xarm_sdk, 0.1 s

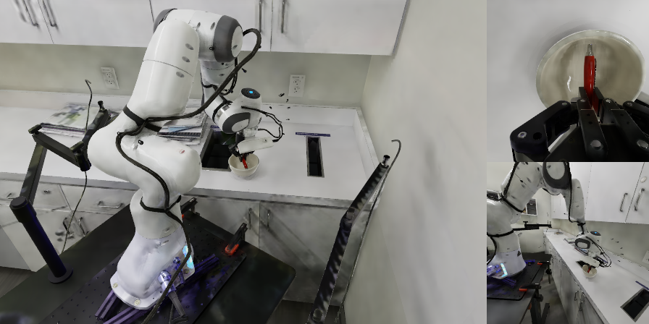R 575 140 65, 12 19 -97, -81 59 1, 13. Camera -334 -480 878, 66 45 -60, 55 -83 -1
arm.set_servo_cartesian([574.6, 139.6, 65.3, 179.3, 13.0, -126.1])
arm.set_gripper_position(124)

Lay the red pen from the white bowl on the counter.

arm.set_servo_cartesian([579.2, 140.6, 103.8, 180.0, 2.5, -126.0])
arm.set_gripper_position(0)
